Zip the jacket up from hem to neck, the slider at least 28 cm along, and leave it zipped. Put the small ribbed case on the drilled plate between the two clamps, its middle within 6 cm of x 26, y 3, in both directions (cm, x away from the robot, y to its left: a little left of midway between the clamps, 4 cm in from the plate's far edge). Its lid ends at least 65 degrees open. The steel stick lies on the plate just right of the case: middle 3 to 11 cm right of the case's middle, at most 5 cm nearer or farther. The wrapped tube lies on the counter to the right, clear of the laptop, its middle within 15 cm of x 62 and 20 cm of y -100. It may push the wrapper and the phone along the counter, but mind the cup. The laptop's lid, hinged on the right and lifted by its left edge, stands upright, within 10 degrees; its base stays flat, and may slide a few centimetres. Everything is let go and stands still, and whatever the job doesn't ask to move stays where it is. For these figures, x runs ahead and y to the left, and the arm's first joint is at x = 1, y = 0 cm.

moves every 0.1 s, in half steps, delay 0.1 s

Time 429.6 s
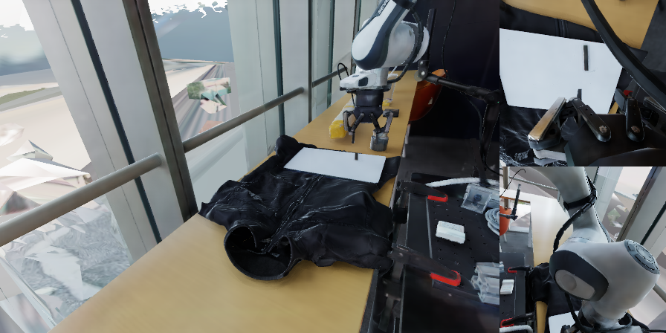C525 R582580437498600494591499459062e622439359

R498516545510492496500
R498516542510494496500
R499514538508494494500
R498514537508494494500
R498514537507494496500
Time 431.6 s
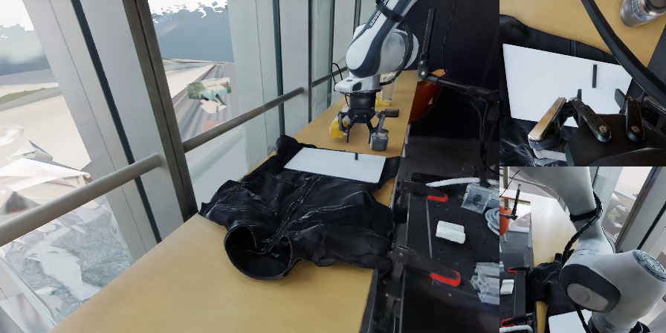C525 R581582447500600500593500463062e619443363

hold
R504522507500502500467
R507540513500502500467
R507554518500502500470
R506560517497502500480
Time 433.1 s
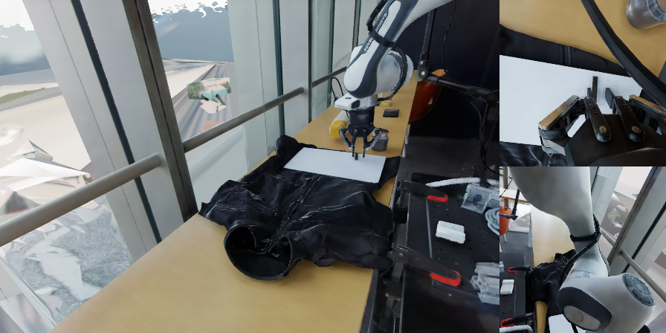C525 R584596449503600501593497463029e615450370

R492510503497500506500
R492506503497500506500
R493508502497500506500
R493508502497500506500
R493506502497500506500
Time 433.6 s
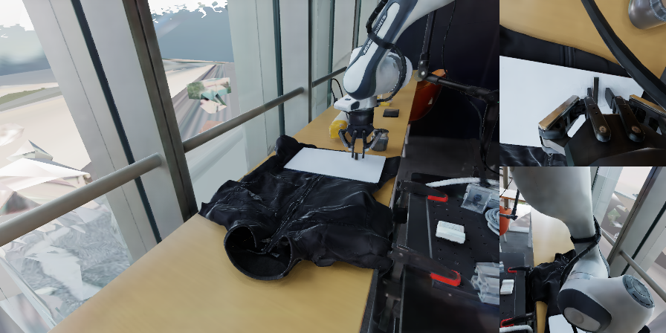C525 R583596450503600501593498463029e615451371

R494506500
R496506499
R497506497
R499506496
R499506496
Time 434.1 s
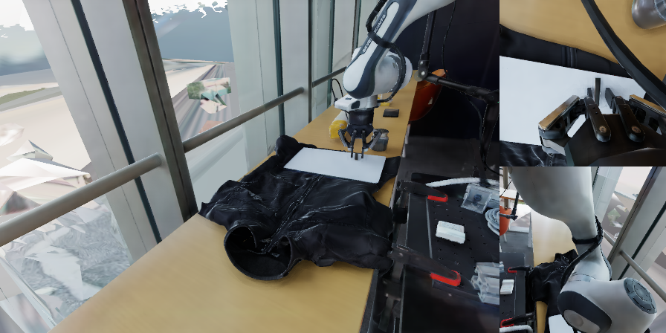C525 R583597450500600500593500463029e616451371

R499504496
R499504496
R499504496
R500504497
R500504497
R500504497
R500504497500500500470
R500504497500500500470
R500504497500500500473
R501506496500500500484
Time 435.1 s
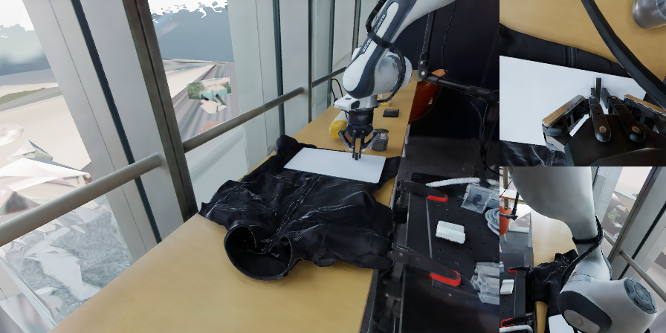C525 R582596450500600500593500463013e616451371

R504506496499500499490
R504506496499500499490
R504506496499500499490
R504506496
R504506496
R504506496
R504506496
R506476491
R507444487
R511436460499502496490
R517426430497504494490
R526424405497508492490
R529434416497508492490
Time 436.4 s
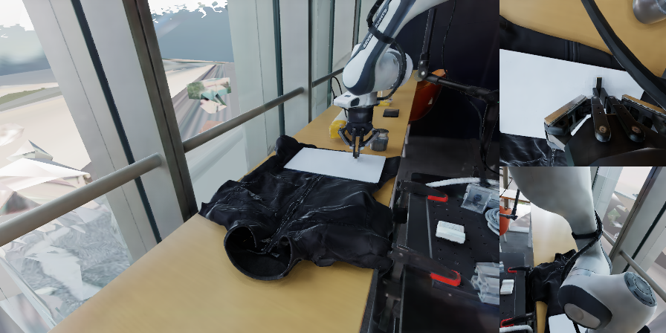C525 R581594447500600499593500462010e616449369

R537436410498508490490
R543438408498508490490
R547438398500508489490
R540442413498506490490
R538444409500508492490
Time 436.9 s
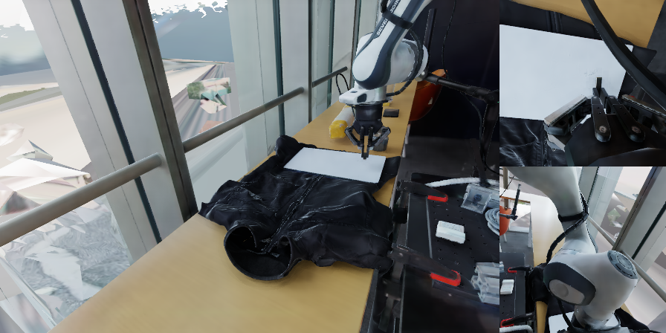C525 R583588431503600496591496459010e619440360

R540444405500508492490
R545446396500510489490
R540450413501508490490
R538452409501508490490
R540454405500508492490
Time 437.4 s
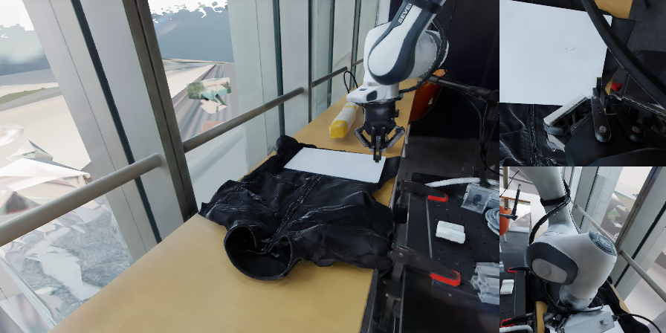C525 R585585418506600495590492456010e623435352

R542458396500508492490
R538460412501508493490
R538464409501508493490
R538466406501508493490
R540470396500508492490
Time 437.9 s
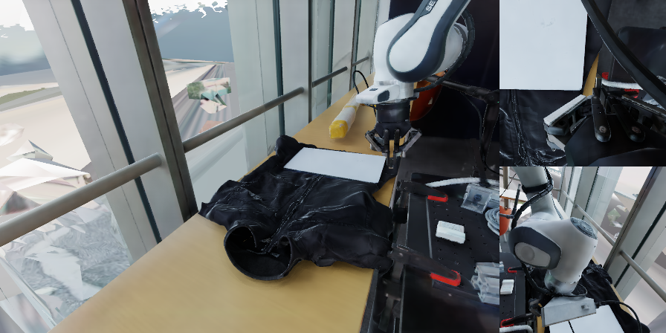C525 R589582404509599493588488453010e627430345

R534470413501508493490
R533472409501508493490
R533474406501508493490
R534478396501508493490
R531478413503506494490
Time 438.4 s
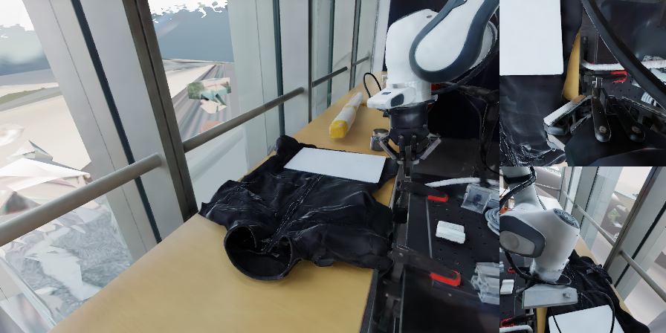C525 R592582389513599490585484450010e632427339

R534484413503506494490
R536490412503506494490
R537496410503508494490
R537514425504506496490
R536524443506504497490
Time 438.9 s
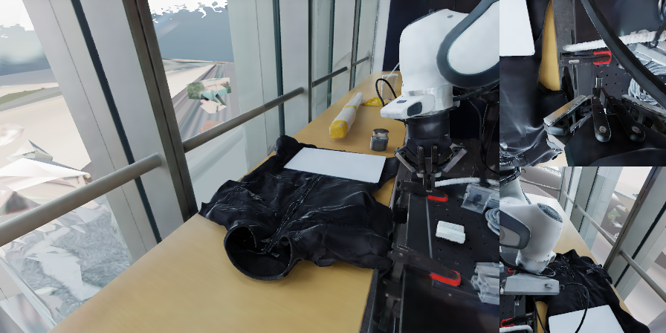C525 R595584374516598487583480448010e635425334

R532526461506504500490
R528528474506502500490
R522528483
R520528486
R517524488
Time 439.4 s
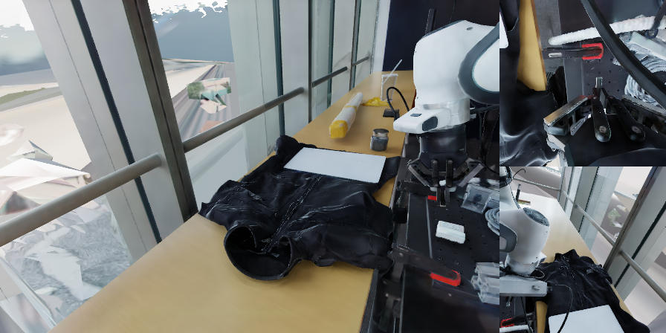C525 R599589368516598488582480447010e633426335

R514518489
R511514491
R507512493
R507512493
R504512493
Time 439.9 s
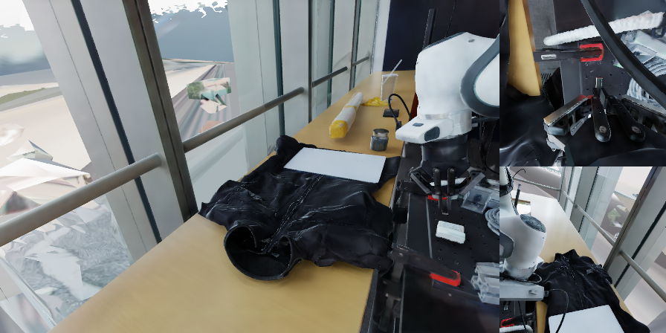C525 R601594368517598488582480447010e628428338

R504508493
R503502494
R501496496
R500494497
R500492497
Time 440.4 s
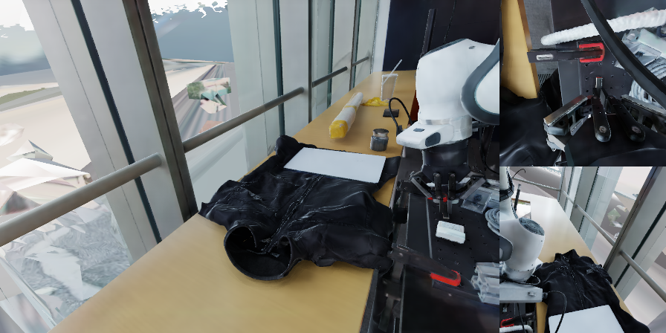C525 R601596367517598489582479447010e626429340

R500492497
R500492497
R501492496
R503492494
R504492496
R504494499
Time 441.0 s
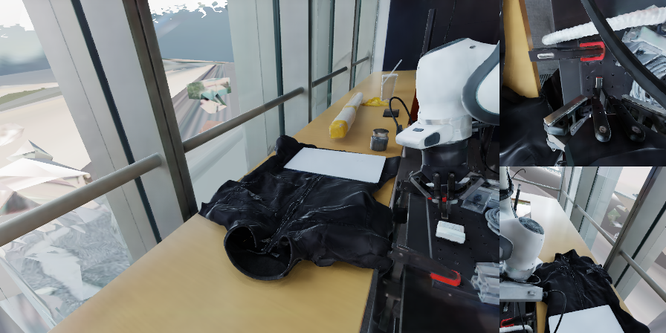C525 R601596367517598489582480446010e626429340

R504494501
R504498501
R501500501
hold
hold
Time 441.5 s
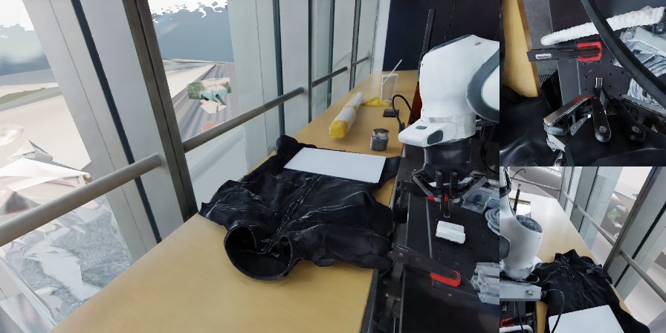C525 R601595367516598490582481446010e628428339

hold
R501500501500500500527
R501500501500500500527
R494470506500500500526
R487438510500500500517
R473420524507512501507
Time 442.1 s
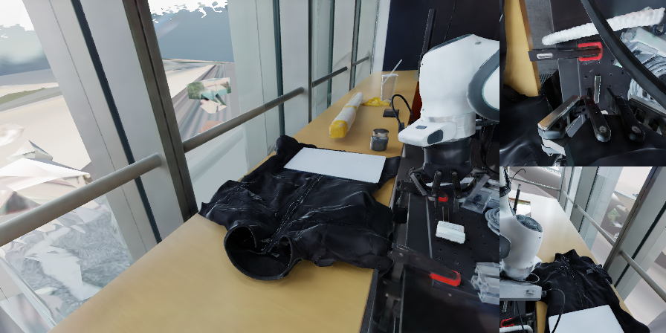C525 R601594367516598490582481446033e629428338

R458410537517522503500
R451422547524532504500
R451440553528538505500
R453456554530542504500
R453468557530544504500
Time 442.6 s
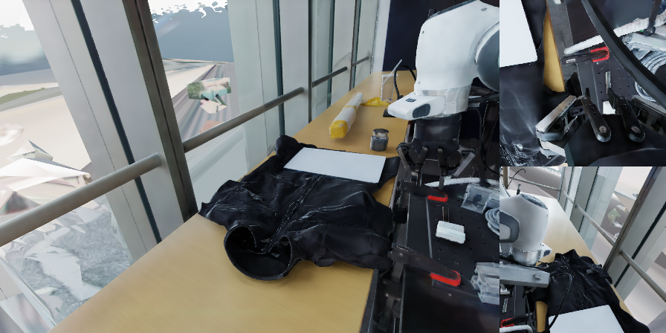C525 R593582374512599501574492433037e639424330

R447474560531544505500
R444476563533544507500
R443482564533544507500
R441488566533544507500
R439496566533544507500
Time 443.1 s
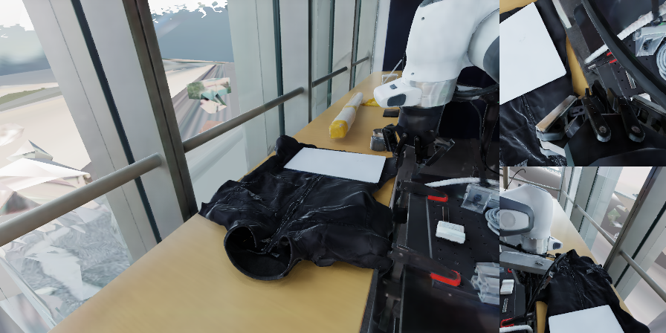C525 R584575384510598520553512416037e639424329

R439504566533544507500
R437510567531546505500
R440516570531546505500
R439520572533546504500
R437524570533546504500
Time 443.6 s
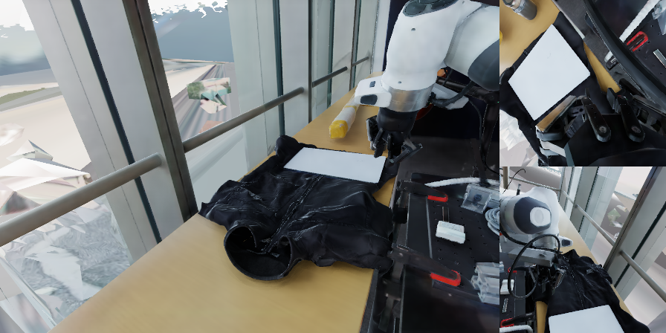C525 R575574395511592537528533410037e633426334

R433530569533544504500
R430534566533544504500
R430540566535544504500
R430542566535544504500
R430544563535544504500
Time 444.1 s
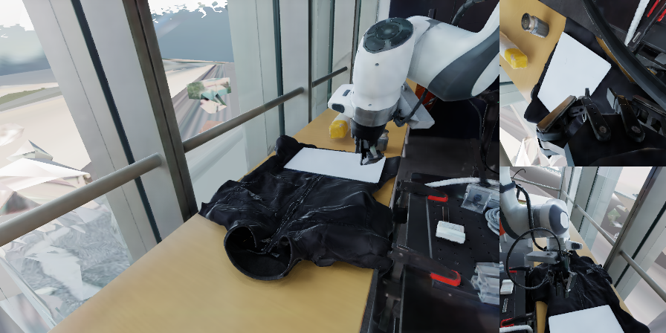C525 R566576406519584552501552415037e621431341

R432546565535544504500
R434544562533542504500
R440542556528538502500
R450538549524532501500
R467532534517522500500
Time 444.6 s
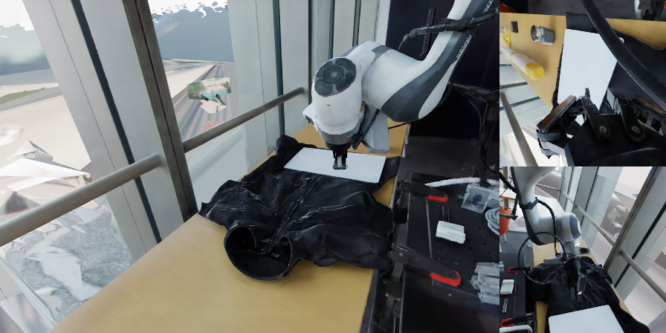C525 R556580416529573561479568429037e608440347

R473530527513520498500
R479524521513518498500
R479522519511518497500
R480522514511516497500
R483522512508516497500
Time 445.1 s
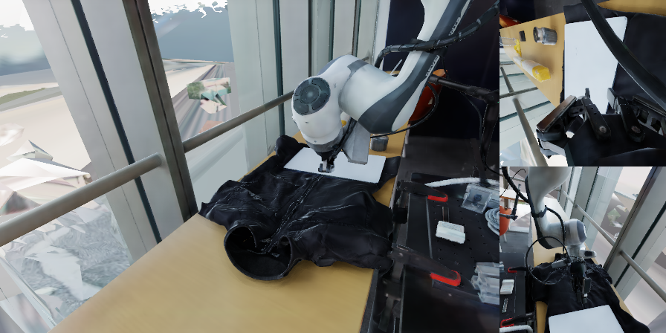C525 R551582421534568565471573438037e601446350

R485522510508516497500
R486522509507518496500
R490522504504516496500
R493522499501512496500
R497520494499510496500
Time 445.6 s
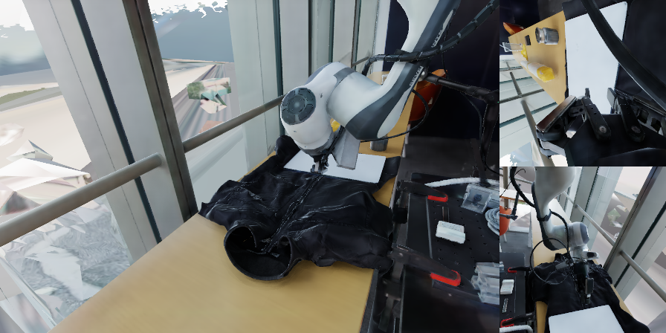C525 R549583424537565567467576444037e597450350

R501518493499508496500
R503514491499508496500
R504514490497508494500
R503514491499506496500
R500510494
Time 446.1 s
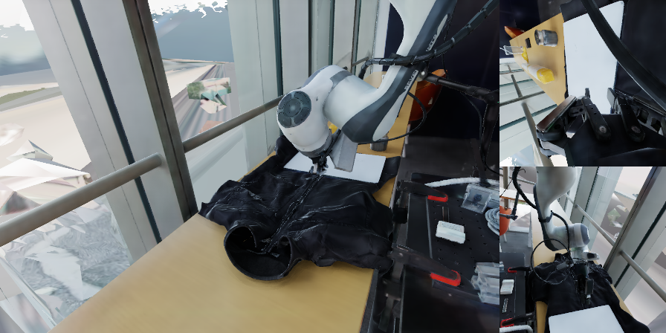C525 R549584424539565566466576445037e596451351

R500506497
hold
hold
hold
hold
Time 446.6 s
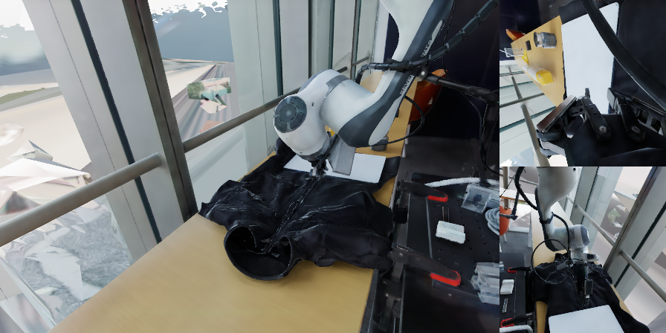C525 R549586424540564565466577446037e595453351

hold
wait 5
R501512501
R501524504
R501534504
R500536506
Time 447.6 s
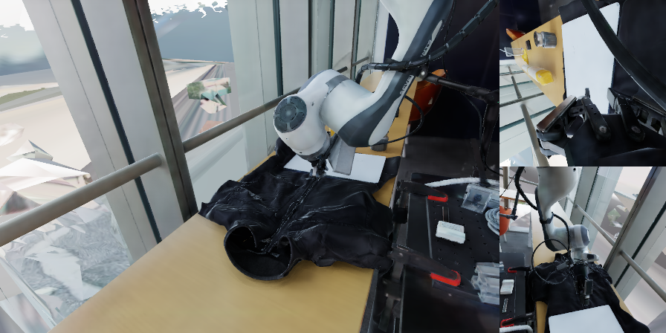C525 R549586424541564565466577445037e595453351

R497540506
R494538509
R492538509
R490534510
R489534509
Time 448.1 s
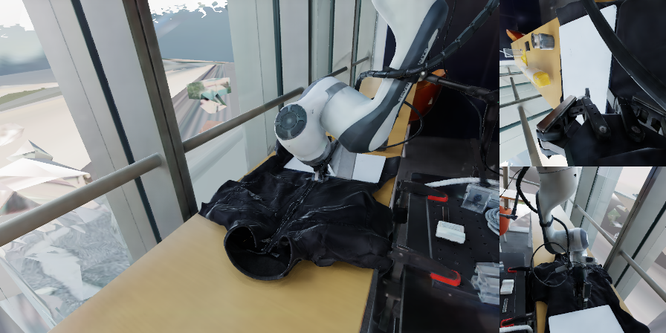C525 R550590424542564564468577445037e593455352

R487534510
R487532507503498506500
R487528507502498507500
R487524507502498507500
R486520509502498507500
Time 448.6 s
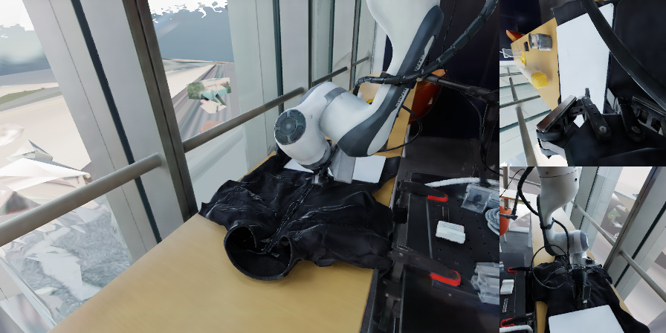C525 R551592424543564564468577445037e592457353

R486518509502498507500
R487520507502498507500
R490518507503498506500
R493512507
R496506504
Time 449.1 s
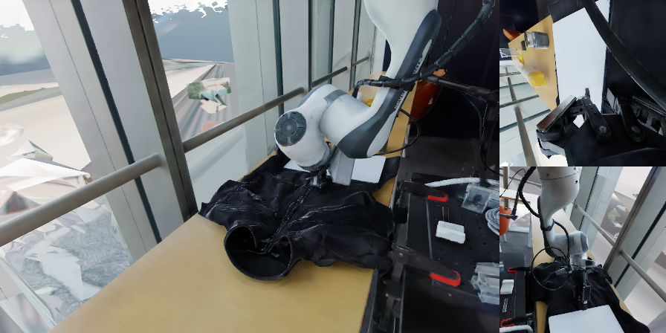C525 R549594425541565565466576445036e592458353

R496504501
R499504499
R499504499
R500504497
R500504497
R500504497
R500504497
R500504497
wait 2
R503502503
R507500510
R509498514
R512496517
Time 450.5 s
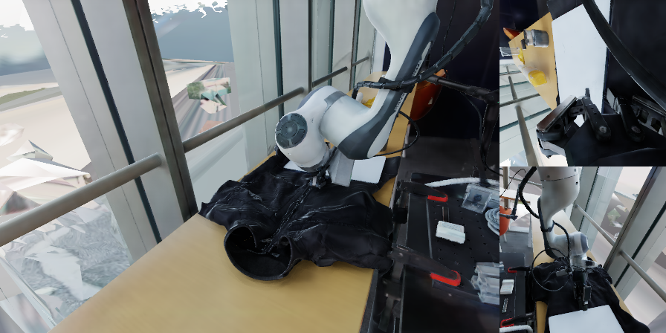C525 R549594425540564565466577445036e591459353

R514492517
R514486514
R514480514
R516474513
R516464513
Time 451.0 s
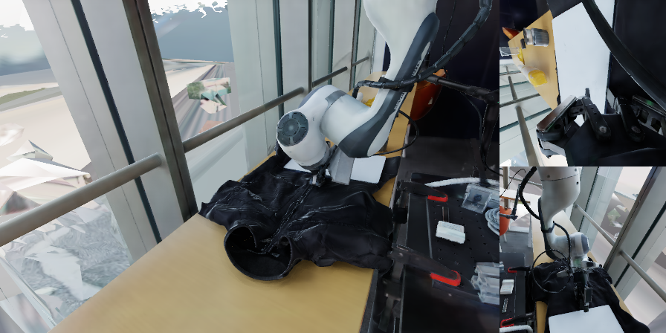C525 R549594427540565565465576445036e592458354

R516454513
R516444513
R519434512
R519434512
R519436510
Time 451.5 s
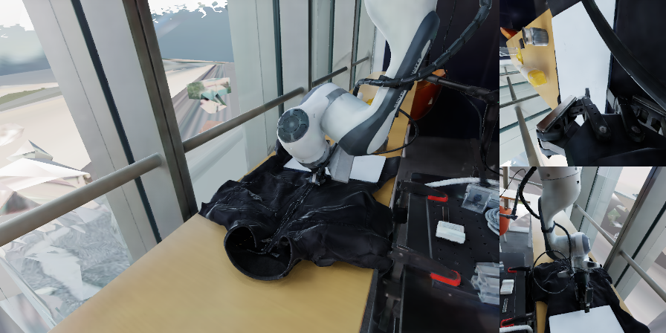C525 R549594428539566565464575445036e592458354

R520442508
R520448505500500494500
R520450505500500494500
R520452505
R516460504
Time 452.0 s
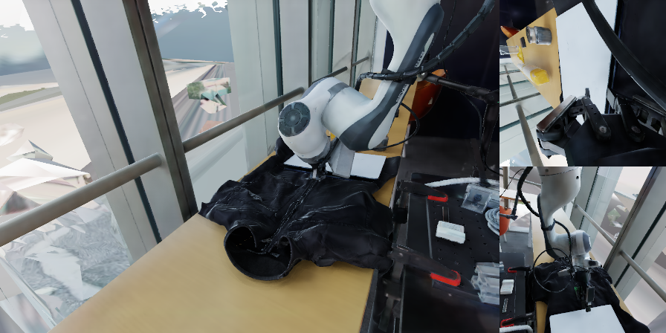C525 R550590429538566565466575444037e594456354

R513472501
R507486498
R503498497
R499506496
R499508496
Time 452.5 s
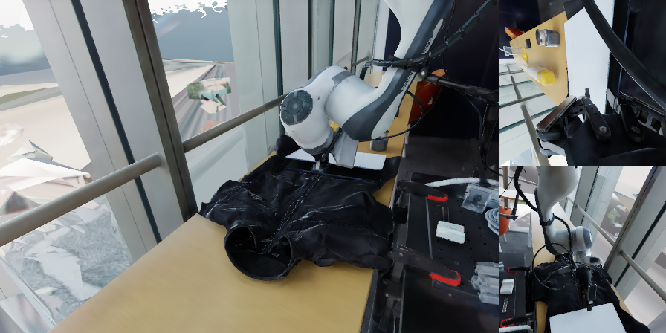C525 R552585430540565565466576445037e597452353

R496510496
R494508497
R496508499
R493510499
R493510499
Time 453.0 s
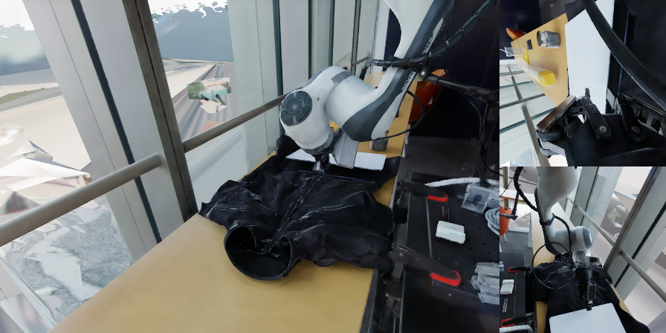C525 R552585429540564565467577445037e597452353

R493510499
R493510499
R493508502
R493506502
R493504504
R494502503
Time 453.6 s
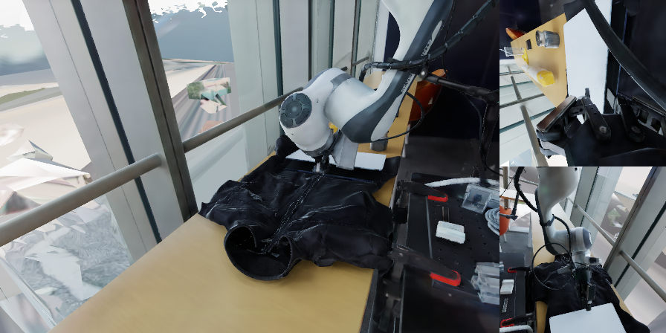C525 R552586429541564565467577445037e596453353

hold
hold
hold
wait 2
R501502493504498499500
R501506484508494494500
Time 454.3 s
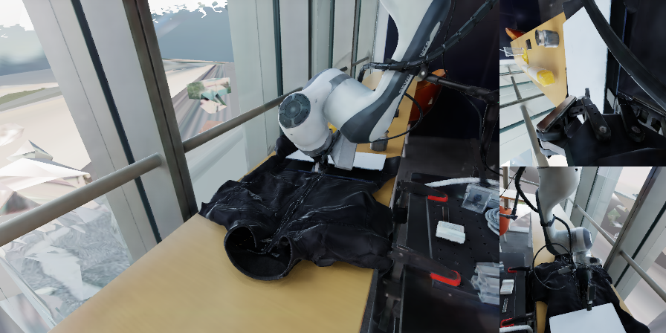C525 R551586429540564565466576445037e595454353

R501514484514494491500
R503518486520494488500
R506516497524494487500
R503514508525496486500
R507504527522496488500
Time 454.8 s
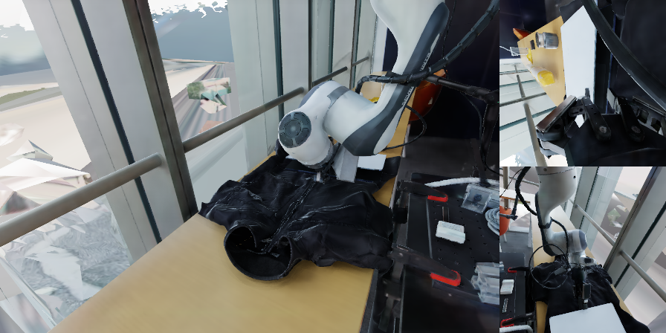C525 R552590425543558570471582450037e592457351

R510498544518496490500
R515492551513496493500
R518488554510496496500
R513488544508496497500
R507490532506494497500
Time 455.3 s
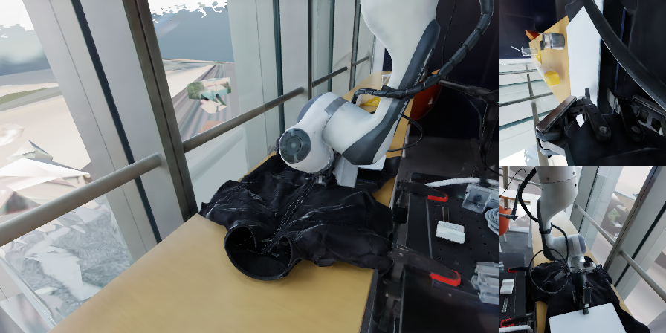C525 R554591430545552573473585455037e589460351

R503486523504494499500
R499482516504494499500
R500470514
R502456516
R506438520
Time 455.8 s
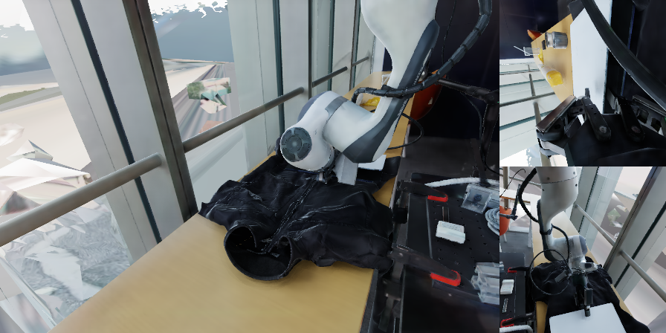C525 R555590432545551573473586456037e589460351

R510422524
R517414525501494496500
R523408525500494494500
R523422522500494494500
R523438517500496494500
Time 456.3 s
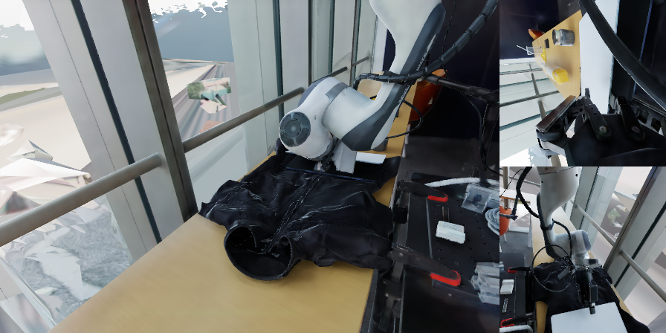C525 R554582435544551574472586457037e592456351

R520454511501496496500
R518466507501496496500
R517470505500496494500
R517472505500496494500
R517472505501496496500
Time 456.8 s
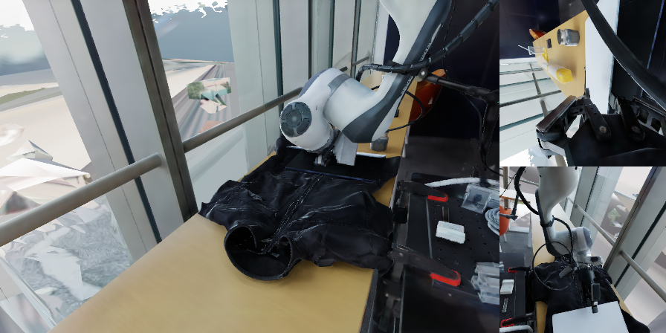C525 R555578436544551574473586457037e594453350

R513478504
R510486501
R504494499
hold
R496502499
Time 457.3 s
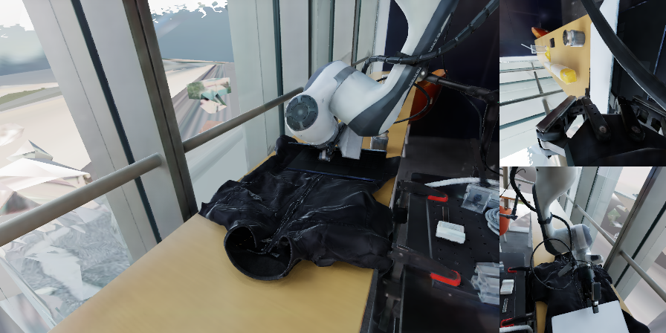C525 R558575437544550575475586457037e597450350

R496504499
R494504500
R494504500
R496504501
R496504501
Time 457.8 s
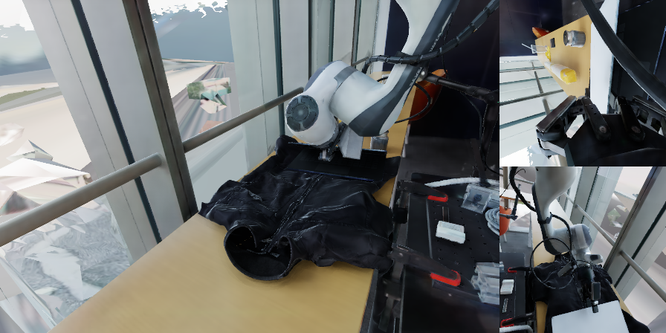C525 R558575436544550575475587457037e597450350

R496504501
R496504501
R496504501500500500463
R497504503500500500463
R496504504500500500466
R497502506500500500476
R499500507500500500486
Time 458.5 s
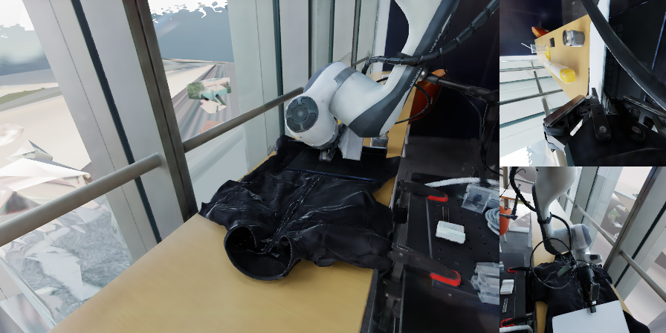C525 R557575436543550575475586456009e597450350

R499500507500500500495
R499500507500500500495
R500500506500500500495
hold
hold
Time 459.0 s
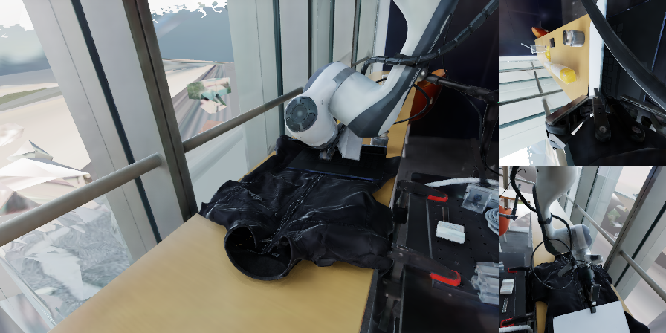C525 R557575436544550575475586456006e597450350

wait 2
R500488503493500504495
R503478506487500507495
R507460513475500514495
R510442515462500522495
R517432517455500526495
R520428514452498529495
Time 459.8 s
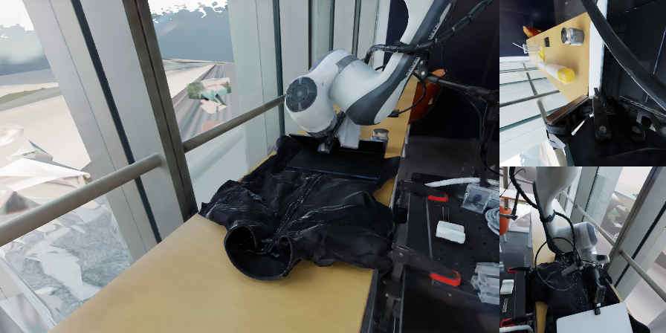C525 R558572441542559569471581449006e602447352

R524434510452498529495
R526438508454498530495
R524446507455498529495
R524450507455498529495
R524456507455498529495
